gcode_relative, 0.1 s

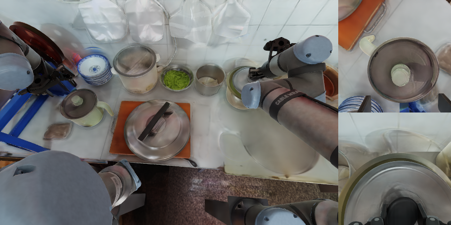R 585 -349 193, 47 0 -88, 0 -100 0, 42. L 416 479 258, 12 5 -99, -64 77 -4, 88. Camera 75 1 766, 46 6 -89, 8 -100 -3

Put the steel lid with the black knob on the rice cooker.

T1 G91 G1 X-0.1 Y0.2 Z0.4 A0.0 B0.0 C0.0 S1.7
